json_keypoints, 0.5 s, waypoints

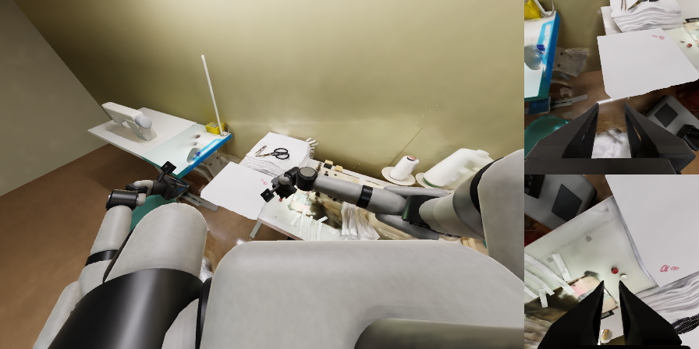R 459 -15 91, 10 7 -99, 80 58 12, 23. L 475 433 148, 58 -44 -68, -61 -79 -1, 39. Base. Camera 63 61 669, 68 2 -74, 0 -100 -2
{"right": {"points": [447.2, -23.6, 209.8, 442.1, -27.1, 88.1, 476.2, -2.2, 93.4]}, "left": {"points": [405.0, 485.5, 229.8, 456.8, 409.4, 147.3, 493.0, 456.5, 148.0]}, "base": [0.0, 0.0, 0.000]}

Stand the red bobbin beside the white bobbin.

{"done": true}
